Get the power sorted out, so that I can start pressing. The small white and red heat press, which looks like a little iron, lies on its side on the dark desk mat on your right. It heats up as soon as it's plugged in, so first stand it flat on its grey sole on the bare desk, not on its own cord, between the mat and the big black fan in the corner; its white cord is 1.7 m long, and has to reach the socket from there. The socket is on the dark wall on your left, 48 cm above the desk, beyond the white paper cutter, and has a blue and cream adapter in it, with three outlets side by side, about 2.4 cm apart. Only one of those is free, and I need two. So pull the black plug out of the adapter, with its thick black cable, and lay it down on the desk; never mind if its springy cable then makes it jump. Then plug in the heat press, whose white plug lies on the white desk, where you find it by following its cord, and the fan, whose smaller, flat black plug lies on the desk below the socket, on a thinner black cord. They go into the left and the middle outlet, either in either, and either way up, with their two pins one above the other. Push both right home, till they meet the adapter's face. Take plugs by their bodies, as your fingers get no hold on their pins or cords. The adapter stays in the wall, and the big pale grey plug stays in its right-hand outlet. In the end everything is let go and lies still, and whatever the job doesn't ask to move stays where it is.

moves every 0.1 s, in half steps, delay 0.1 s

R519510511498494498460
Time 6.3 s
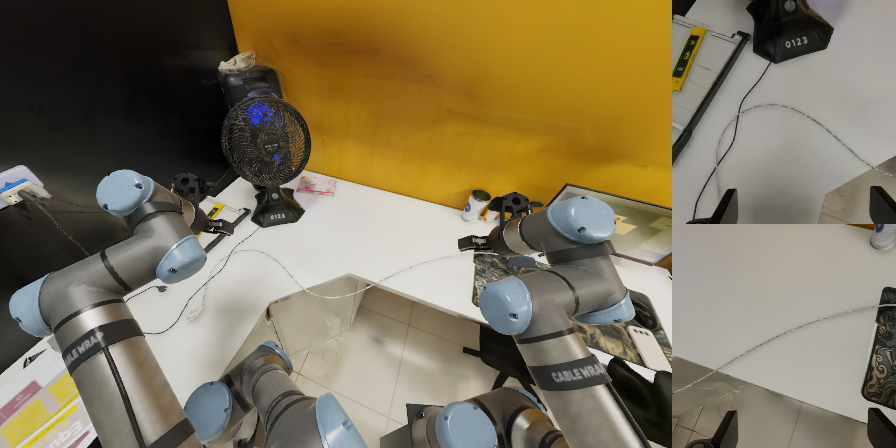C547 R600639356502587548600501495088 L418637365501587550600501495087

R539522522498490496460
R574542545494480492460
R605560563491472488490
R632576578489464484460
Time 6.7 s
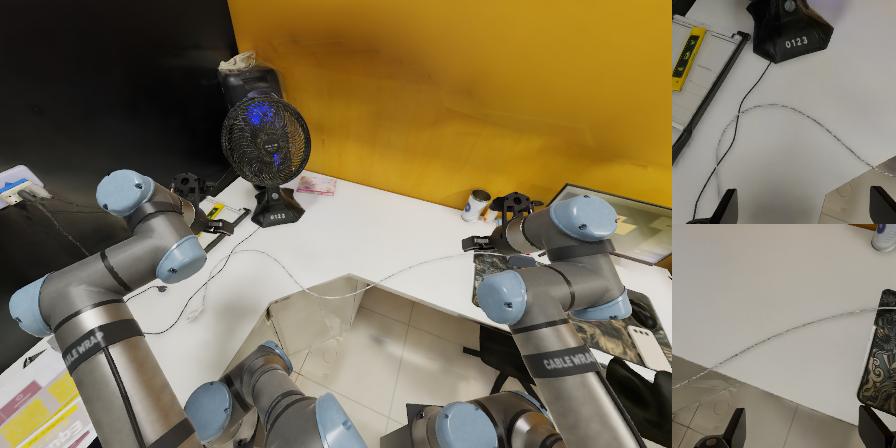C547 R605643360501588547600499501065 L418637365501587550600501495087

R650586587487460485472
R660590593487456483486
R666594595487454483489
R671596596487454483495
